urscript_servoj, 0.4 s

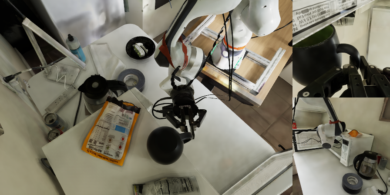R joints -31 11 21 -144 132 93 -158, 609 94 376, 74 60 31, -65 75 10, 13. Camera 812 92 922, -35 -29 -89, -64 77 0
servoj([-0.5370, 0.1870, 0.3688, -2.5080, 2.3036, 1.6157, -2.7659])
rq_move(217)

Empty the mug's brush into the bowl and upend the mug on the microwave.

servoj([-0.4568, 0.2526, 0.3094, -2.4511, 2.3600, 1.5724, -2.8230])
rq_move(255)
